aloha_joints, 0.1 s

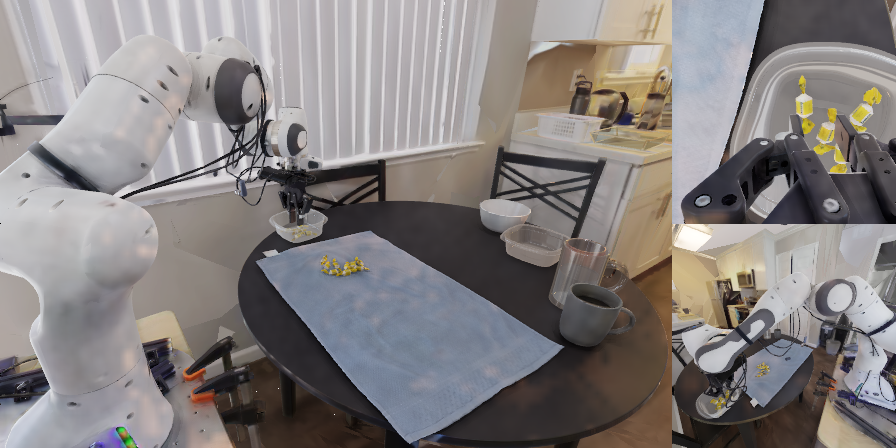R joints 36 50 7 -76 -7 122 30, 553 472 62, -3 -5 -100, -26 96 -4, 31. Camera 58 -499 528, 51 76 -40, 83 -55 0
[0.625, 0.866, 0.121, -1.322, -0.116, 2.129, 0.522, 0.36]

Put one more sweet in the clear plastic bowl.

[0.616, 0.850, 0.111, -1.185, -0.077, 2.003, 0.649, 0.36]
